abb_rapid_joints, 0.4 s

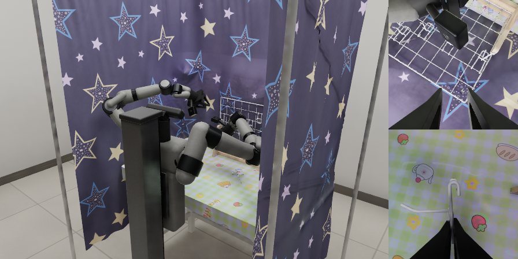R joints -53 34 -37 -109 14 47 -78, 507 23 166, -13 62 -77, 99 12 -7, 3. L joints 15 118 80 -129 14 -21 -47, 496 86 367, 72 -38 -58, 4 86 -51, 27. Torso joints 450. Base. Camera -956 -835 857, 77 53 -34, 57 -82 0
T_ROB_R: MoveAbsJ [-53.1,34.2,-36.5,-109.3,14.5,46.8,-78.2], vmax, fine, tool0;
T_ROB_R: g_MoveTo 2.7;
T_ROB_L: MoveAbsJ [15.0,118.3,80.0,-128.8,13.5,-21.3,-46.8], vmax, fine, tool0;
T_ROB_L: g_MoveTo 27.5;
Set_torso [450.2];
Set_base [0.0,0.0,0.0];

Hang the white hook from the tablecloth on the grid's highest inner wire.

T_ROB_R: MoveAbsJ [-49.7,37.1,-26.8,-111.5,26.8,57.2,-75.9], vmax, fine, tool0;
T_ROB_R: g_MoveTo 0.0;
T_ROB_L: MoveAbsJ [14.8,118.5,83.6,-135.7,19.8,-10.8,-48.5], vmax, fine, tool0;
T_ROB_L: g_MoveTo 27.6;
